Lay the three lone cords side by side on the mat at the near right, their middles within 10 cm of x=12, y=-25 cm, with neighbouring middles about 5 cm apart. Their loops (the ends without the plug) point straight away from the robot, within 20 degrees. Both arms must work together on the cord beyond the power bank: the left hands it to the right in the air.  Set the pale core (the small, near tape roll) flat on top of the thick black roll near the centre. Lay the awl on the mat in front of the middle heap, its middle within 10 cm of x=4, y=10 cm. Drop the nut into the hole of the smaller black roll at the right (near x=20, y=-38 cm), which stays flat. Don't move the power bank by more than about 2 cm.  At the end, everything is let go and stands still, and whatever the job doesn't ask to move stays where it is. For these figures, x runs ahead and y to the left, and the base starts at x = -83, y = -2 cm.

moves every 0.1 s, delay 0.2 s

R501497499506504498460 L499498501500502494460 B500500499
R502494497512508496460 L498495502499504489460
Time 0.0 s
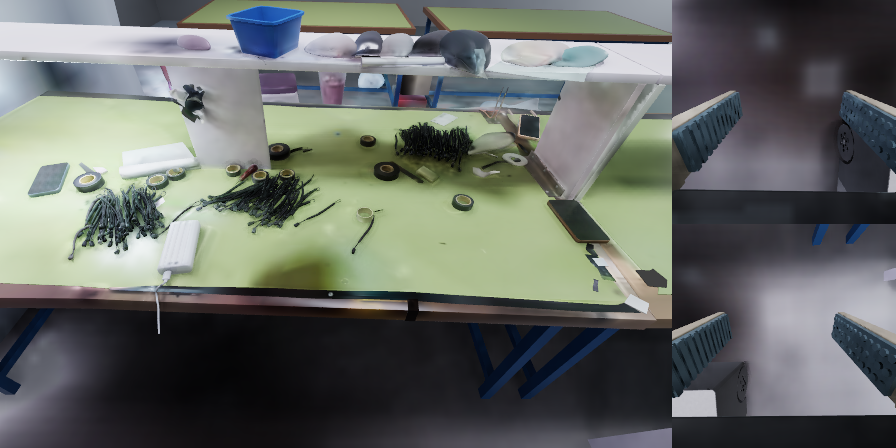C544 R607712268502594533600500496076e612623177 L387727249496595530600504499076e382618170 E500542

R502494492514509497460 L494492504499504489460
R504493491515509498474 L493491505499503489465
R508490489514508501489e484484467 L490488507498503490480
R510488488513507504500e486483470 L488486508498502490491
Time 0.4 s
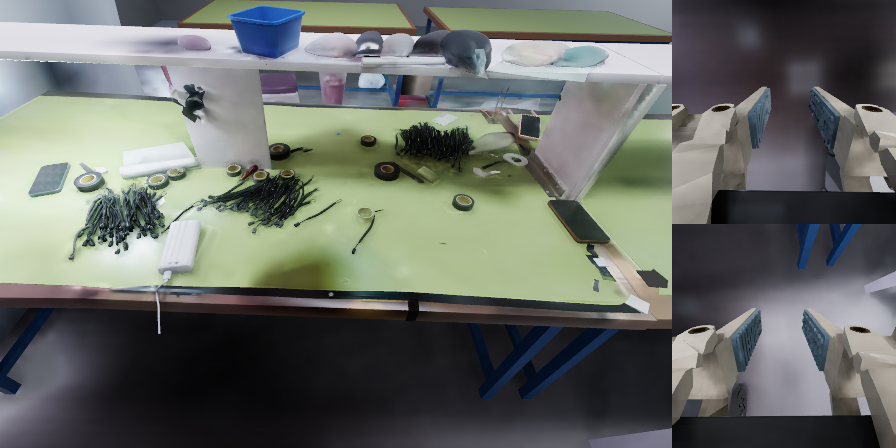C544 R608709267511586550599496484031e605619167 L386725250512595528599489495029e366615173 E500542

R514484490513505506500 L487483510499501491500
R517482490513503508500 L485481511499501492500
R520479490512501511500 L483478512498501492500
R521476490511500513500 L482475513498500493500
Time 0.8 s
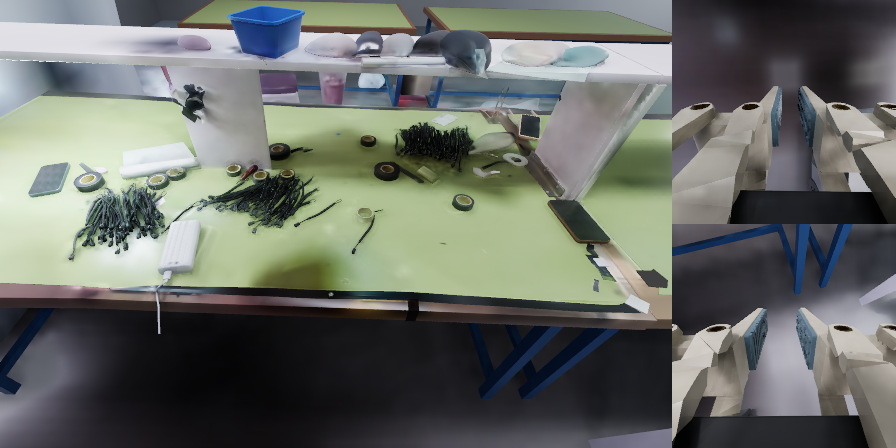C544 R613702264511574567597508476025e600612154 L381718254527593525596473494014e346607182 E500542

R523474491508499514500 L481473514498499495500
R524475490506498515500 L481472513497499495500
R522474491502497514500 L482471514496499496500
R523473491499497514500 L482469515495498497500
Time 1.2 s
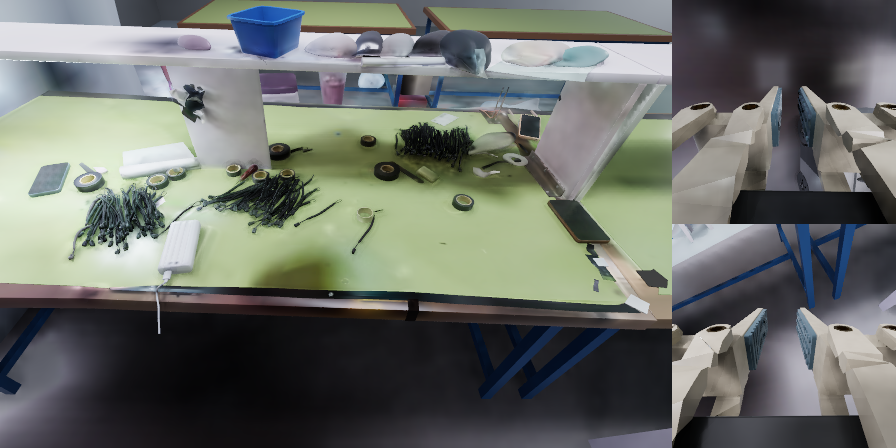C544 R622690259493562578592534481025e616602146 L374706260538590522592461497014e329591197 E500542

R520472493496496514500 L482467515495498498500
R519471494493497514500 L481466514494498500500
R516469495490497513500 L481464514493498501500
R516469496487496512500 L481462515493498501500
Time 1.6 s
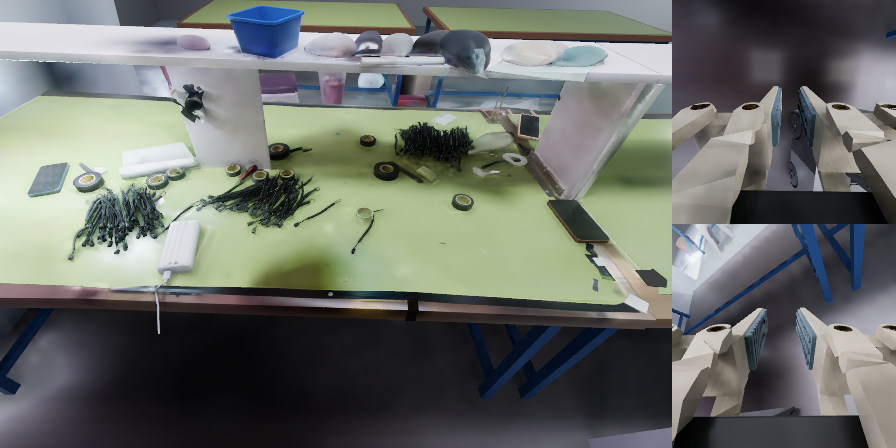C544 R630679256479562576584551482025e639589146 L367694266540590516591459503014e321578208 E500542

R514469498486496511500 L481462515492497503500
R513468500486497510500 L481463516492497505500
R511469503485496509500 L484464516492498506500
R510470505484496508500 L486464517491498507500
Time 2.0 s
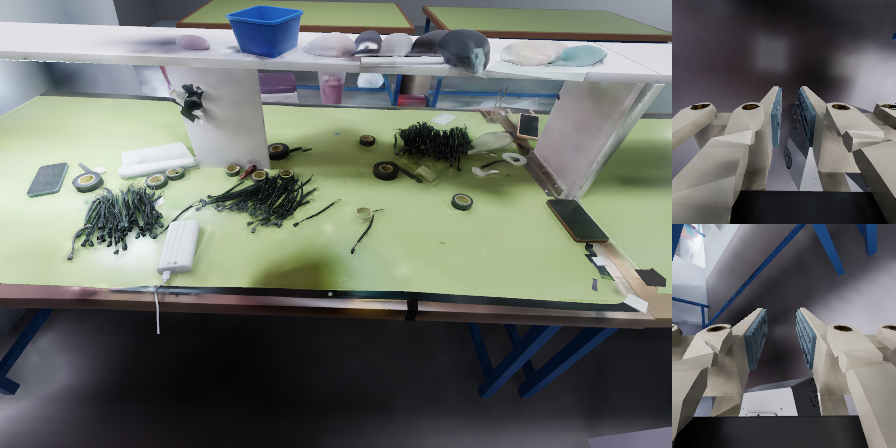C544 R637665255463569562573563474025e665566159 L359677272537593506592463512014e319565217 E500542

R509472508485496506500 L490466517491500509500
R507473510486495505500 L492467517492501511500
R506475512486495502500 L495469515491501513500e527450552
R506477513485496500500 L499470514490502513500
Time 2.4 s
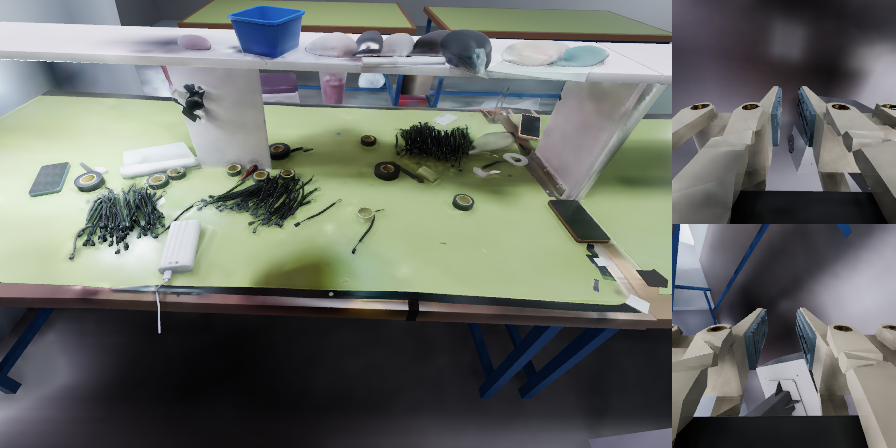C544 R640652257450575543567565463025e677542182 L355662279525597495595476518014e322547234 E500542

R502476517487496499500 L501472513491503515500
R500475521489497498500 L503472514492503516500
R496473522489498496500 L507470513492504516500
R492472522488498494500 L510469513493504517500
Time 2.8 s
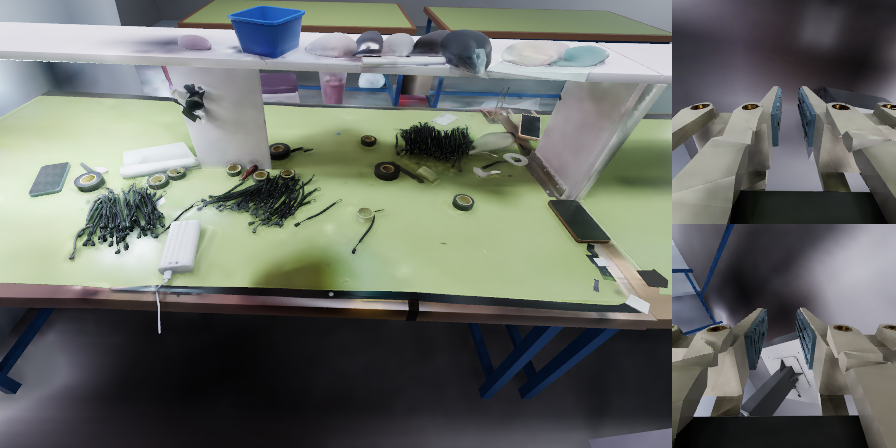C544 R642641264447582524568557454025e677528201 L355649284504598481599499517014e337529254 E500542

R487470522488499491500 L514466513495504518500
R483469521489500489500 L517464512497505518500
R479466521490501488500 L521463512499506517500
R476465520489502486500 L524461511500507517500e552483511
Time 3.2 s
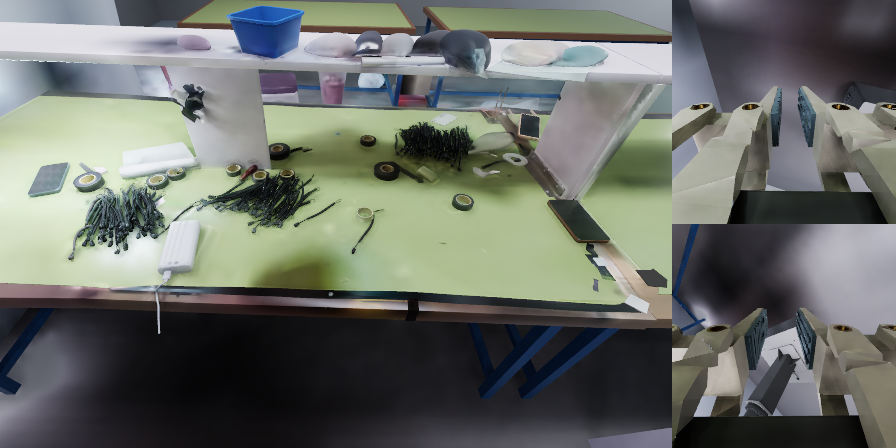C544 R637629273456589507573540445025e670516218 L360635289477594473596526511014e360518267 E500542

R473463519490503485500 L527459510501507517500e553484506
R470461520492503485500 L531459510502507517500
R483478512496501491500 L518476506501504509500
R496495504 L505494502
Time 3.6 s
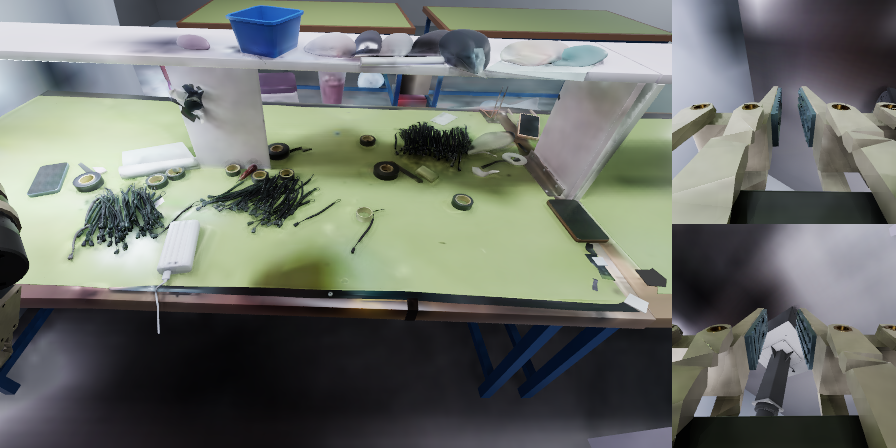C544 R626613281475596493576515437025e652500233 L371618293452584477587550502014e381511271 E500542

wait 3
B504502500
B509505500
B513508500
B516510501
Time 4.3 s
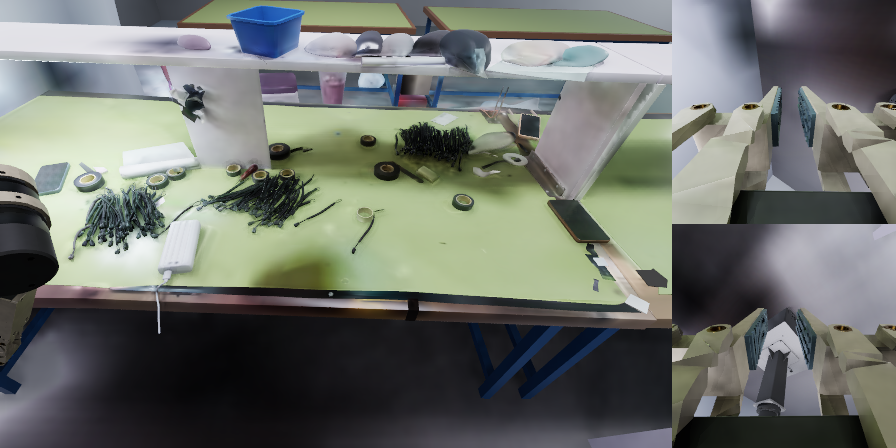C544 R624610284479597491577510437024e644496238 L374614294448582479584554501014e388509271 E500542

B517510501
B517510501
B517510500
B517510500
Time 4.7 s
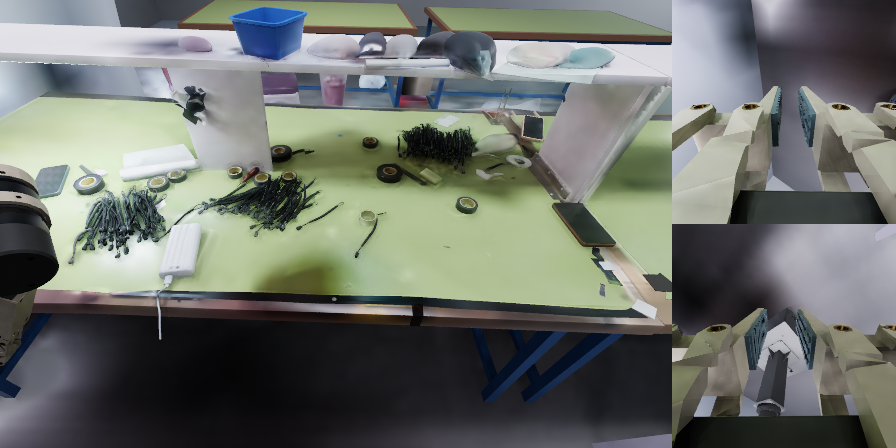C544 R627613284479597491576510436024e648499238 L377618296447582479584554500014e391512272 E500542

B517510501
B518511501
B518511501
B518511501
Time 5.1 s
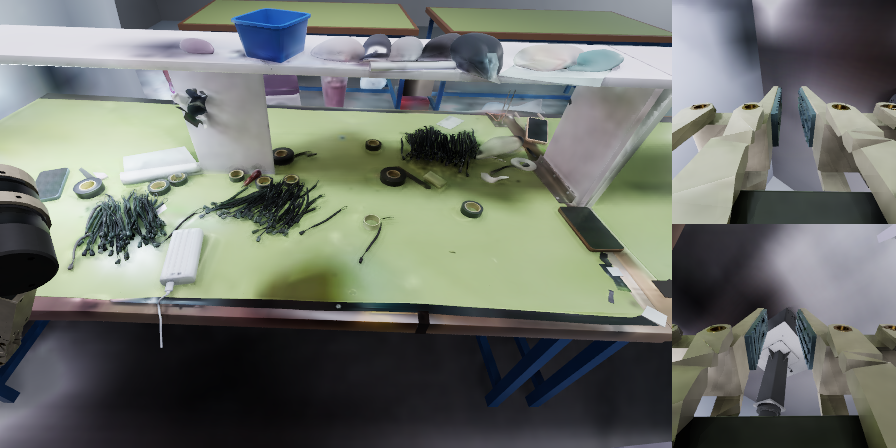C544 R627612283479597491577510437024e647499237 L377617294448582479584554501014e391511271 E500542

B518511501
B517510501
B517510501
B517510501
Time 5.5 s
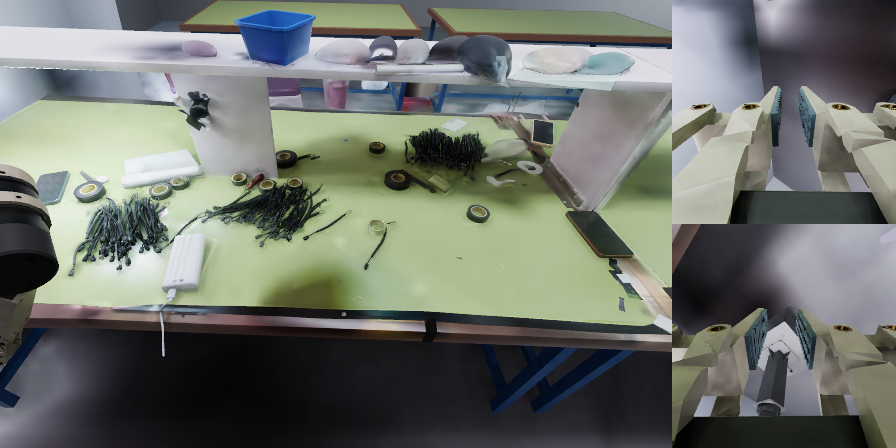C544 R623611284479597491576510436024e643497237 L373615296447582479584554500014e387510272 E500542

B517510501
B517510501
B517510501
B517511501
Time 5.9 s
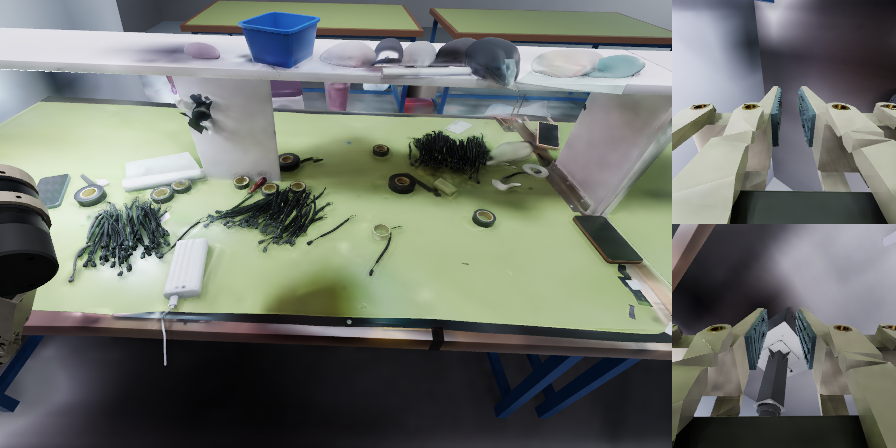C544 R625613286479597491577510437024e646499240 L375618297448582479584554501014e390512273 E500542

B518511501
B518511501
B518510501
B518510501
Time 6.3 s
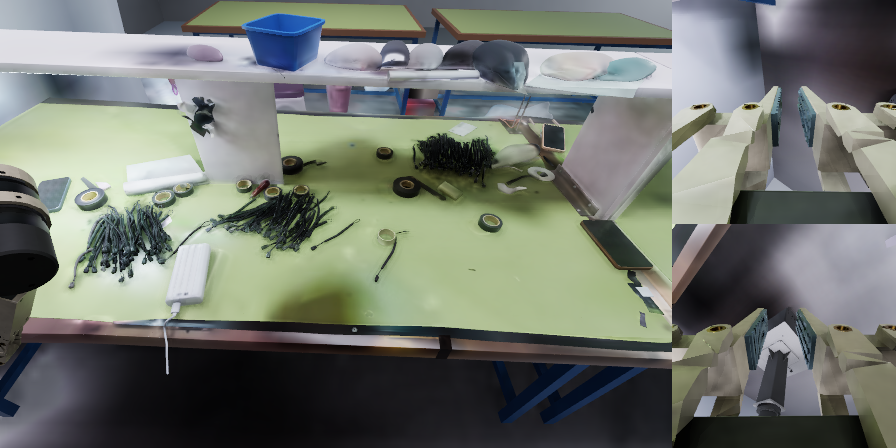C544 R628616287479597491576510436024e649502241 L378620299447582479584554500014e393515276 E500542

B517510501
B517510501
B517511501
B517511501
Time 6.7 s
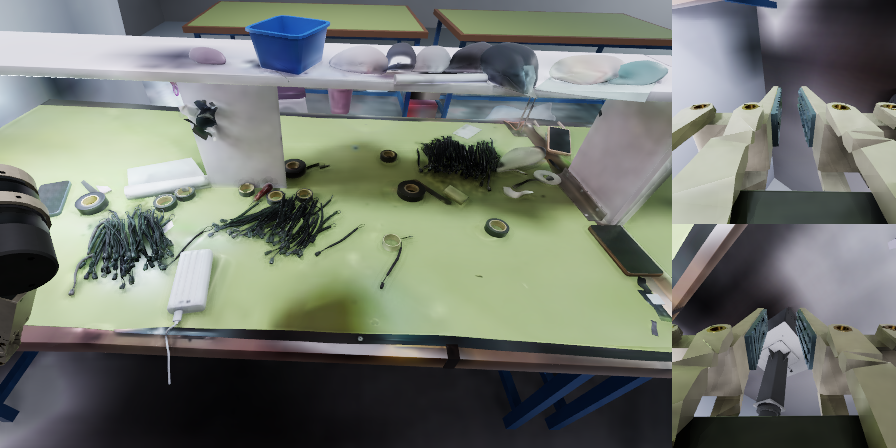C544 R621615287479597491577510436024e642501241 L371619299448582479584554500014e385514275 E500542

B517511501
B518510501
B518510501
B518510501
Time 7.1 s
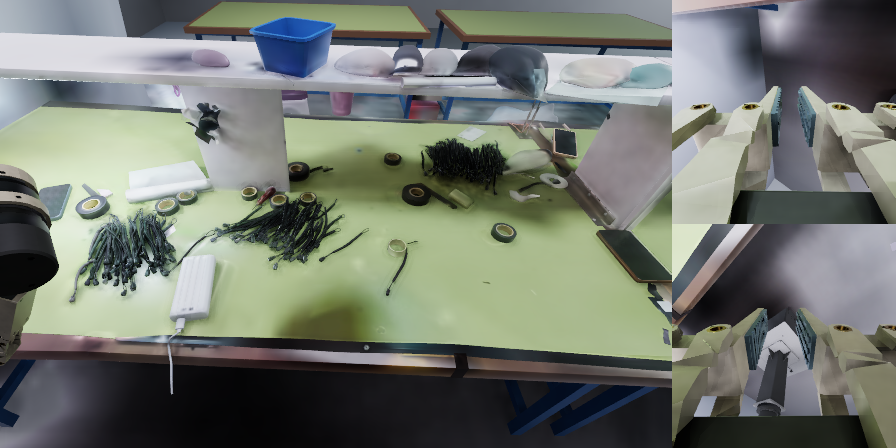C544 R627614286479597491576510436024e648500240 L377618298447582479584554500014e391513274 E500542

B517510501
B517510501
B517510501
B517511501
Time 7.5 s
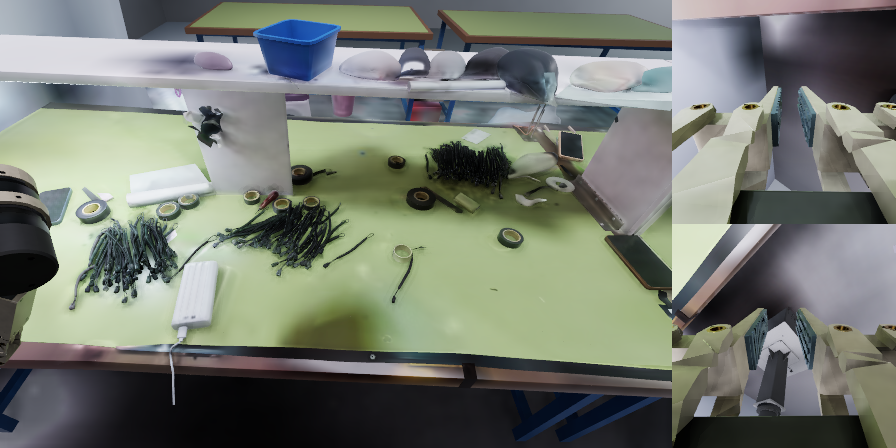C544 R622613285479597491576510436024e643499239 L372618298447582479584554500014e386512274 E500542

B517511501
B517511501
B518510502
B518510502
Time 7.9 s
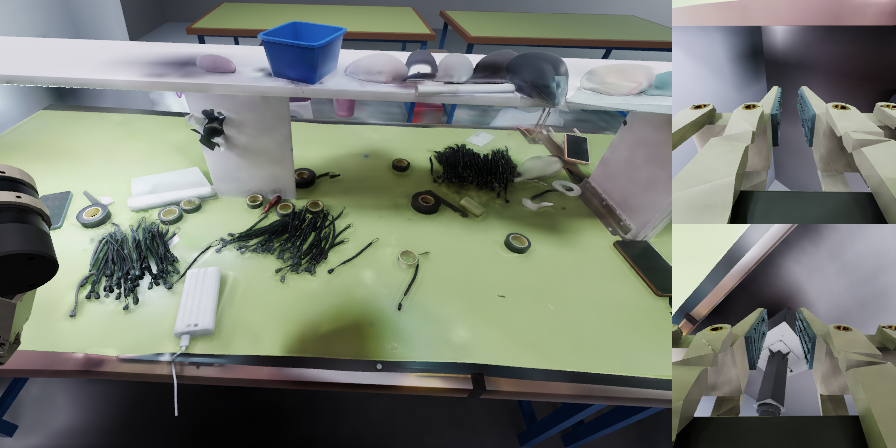C543 R623614280479597491576510436024e644500234 L373618291447582479584554500014e387513268 E500542

B518510501
B517510501
B517511501
B517511501
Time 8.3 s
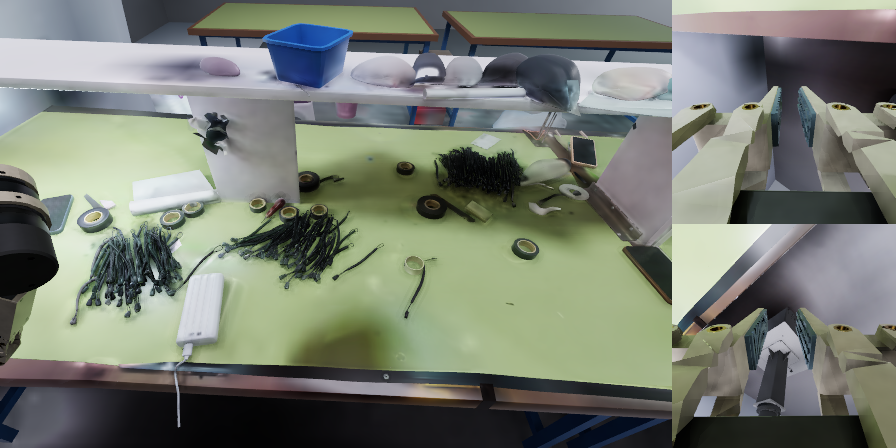C544 R626610282479597491577510437024e647496236 L376614293448582479584554501014e390509270 E500542

B517511501
B518510501
B518510501
B518510501
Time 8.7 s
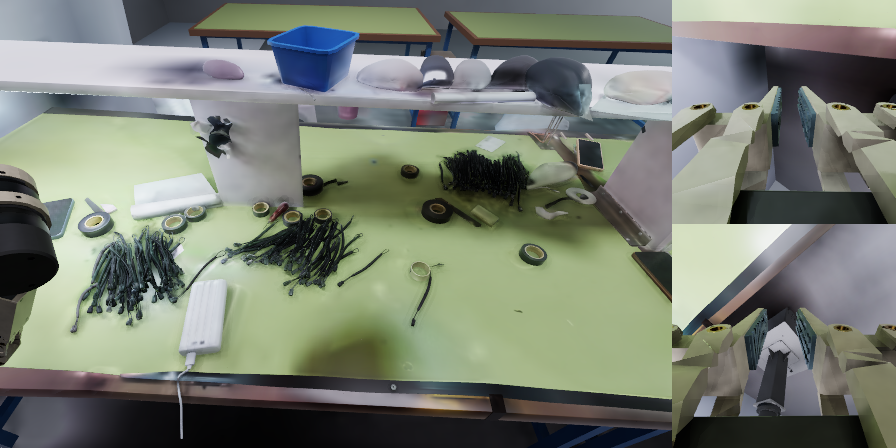C544 R626614283479597491577510437024e647501237 L376619294448582479584554501014e390513271 E500542

B517510501
B517511501
B517511501
B517511501
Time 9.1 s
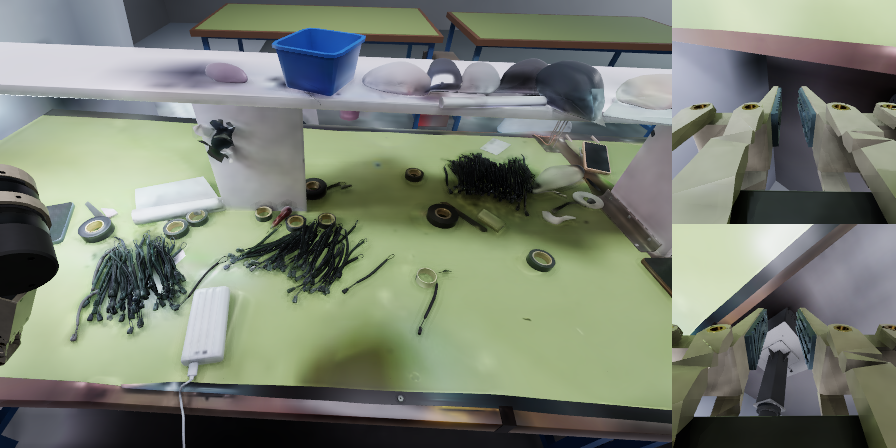C543 R623609279479597491575510435024e642495233 L373613295447582480584554499014e387508271 E500542

B518510501
B518510501
B518510501
B517510501
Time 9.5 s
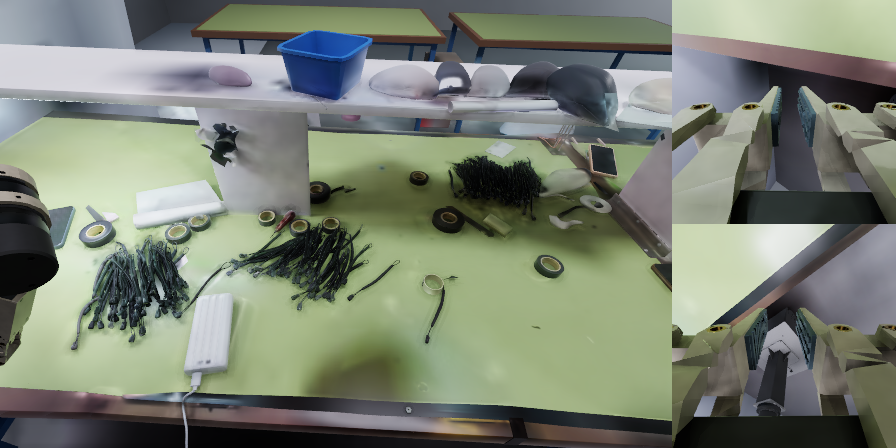C544 R621615285479597491577510437024e642501239 L371620296448582479584554501014e385514273 E500542

B517510501
B517510501
B517511501
B517511501
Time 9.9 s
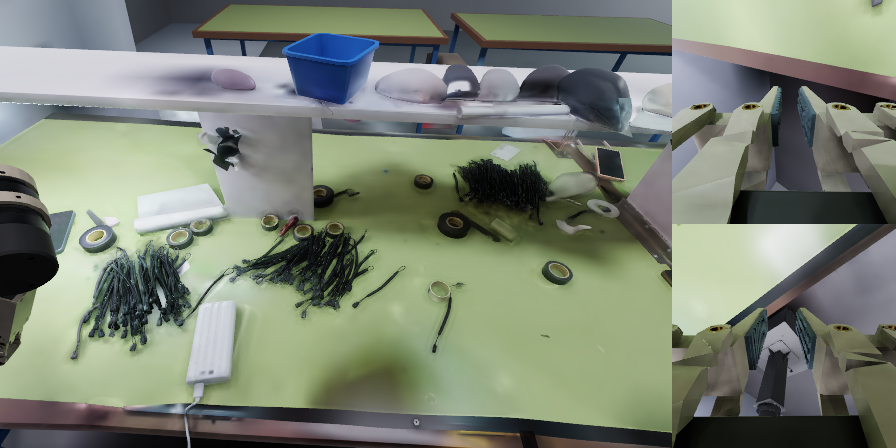C544 R625615280479597491576510436024e646501234 L375619292447582479584554500014e389514269 E500542

B517511501
B518510501
B518510501
B518510501
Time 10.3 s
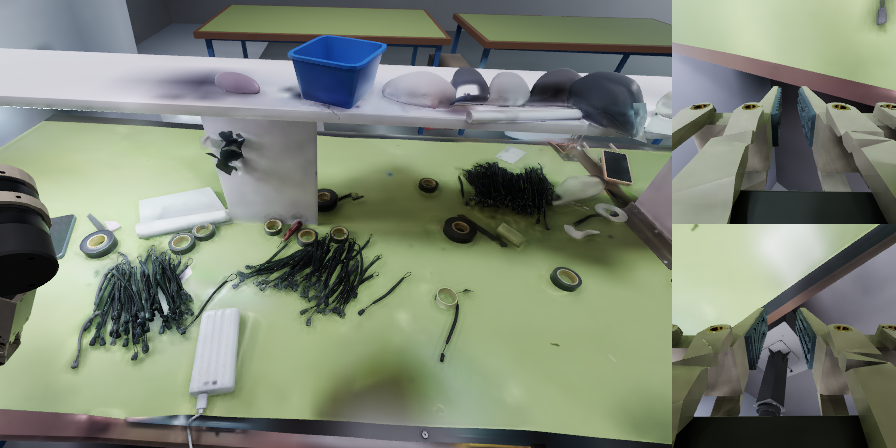C544 R624614282479597491576510436024e645500236 L374619294447582479584554500014e388513270 E500542

B518510501
B517511501
B517511501
B517511501
